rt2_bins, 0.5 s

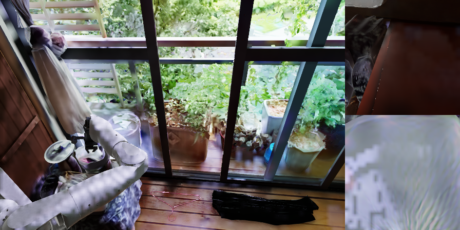R 597 -72 617, -15 32 -94, 89 45 1, 60. L 196 319 845, -2 1 -100, -5 100 1, 89. Camera -262 -742 1707, 73 13 -67, 12 -99 -7

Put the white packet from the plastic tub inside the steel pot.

0 147 136 103 129 128 74 112 128 128 128 128 128 128 2
